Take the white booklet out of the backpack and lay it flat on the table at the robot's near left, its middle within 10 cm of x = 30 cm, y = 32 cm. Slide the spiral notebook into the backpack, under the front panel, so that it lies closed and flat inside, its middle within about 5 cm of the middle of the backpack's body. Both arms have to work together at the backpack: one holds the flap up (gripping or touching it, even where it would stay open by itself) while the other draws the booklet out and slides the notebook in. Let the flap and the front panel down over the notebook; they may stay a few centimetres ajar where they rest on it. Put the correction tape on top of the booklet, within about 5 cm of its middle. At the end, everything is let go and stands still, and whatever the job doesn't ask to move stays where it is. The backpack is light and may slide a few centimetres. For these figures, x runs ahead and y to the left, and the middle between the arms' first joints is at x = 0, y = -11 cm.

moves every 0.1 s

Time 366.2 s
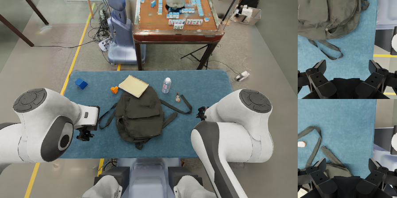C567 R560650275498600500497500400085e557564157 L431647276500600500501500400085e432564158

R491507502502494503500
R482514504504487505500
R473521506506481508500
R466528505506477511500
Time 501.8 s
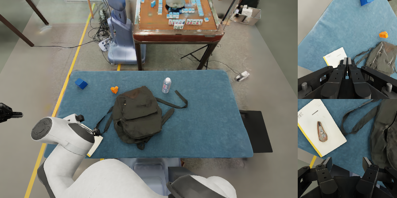C567 R418675265499600500589500545062e515569211 L340640290535591522571459557001e414559208

hold
hold
hold
hold
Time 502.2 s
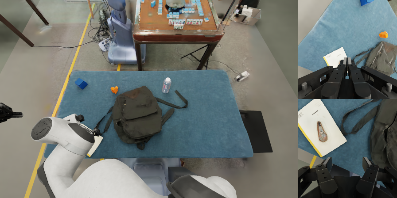C567 R418675265499600500589500545062e515569211 L340640290535591522571459557001e414559208

hold
hold
hold
hold
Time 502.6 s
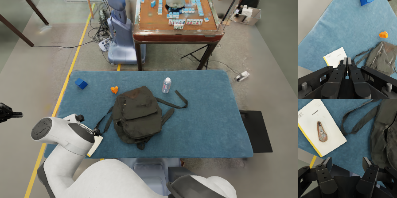C567 R418675265499600500589500545062e515569211 L340640290535591522571459557001e414559208

done
